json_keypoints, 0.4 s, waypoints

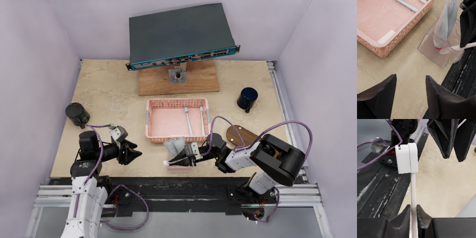R 109 34 115, -23 97 -9, 95 24 18, 7. L 160 177 133, 47 -82 -34, -79 -56 25, 42. Camera -160 17 970, 48 -1 -88, 0 -100 1
{"right": {"points": [135.8, -82.8, 125.0, 95.7, 30.4, 112.2, 121.4, 36.8, 117.1]}, "left": {"points": [103.8, 274.7, 173.3, 135.3, 159.3, 140.9, 184.4, 193.7, 125.2]}}

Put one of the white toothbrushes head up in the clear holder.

{"right": {"points": [135.7, -91.8, 108.4, 97.1, 21.8, 98.5, 116.0, 26.9, 102.6]}, "left": {"points": [103.9, 274.7, 173.3, 135.3, 159.3, 140.9, 184.3, 193.7, 125.1]}}
